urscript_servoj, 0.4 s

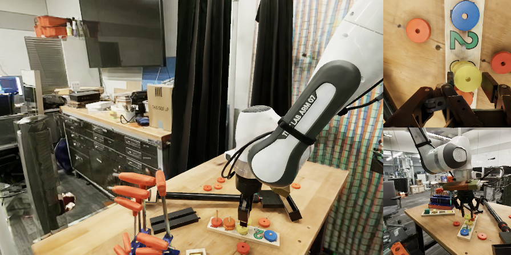R joints -6 -5 -1 -157 -11 156 -19, 412 -52 63, 6 -9 -99, -38 92 -11, 36. Camera 132 450 497, 68 -68 -26, -71 -71 -1
servoj([-0.0978, -0.0925, -0.0181, -2.7403, -0.1998, 2.7272, -0.3398])
rq_move(142)

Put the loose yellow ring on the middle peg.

servoj([-0.0995, -0.0760, -0.0176, -2.7246, -0.2003, 2.7265, -0.3400])
rq_move(254)
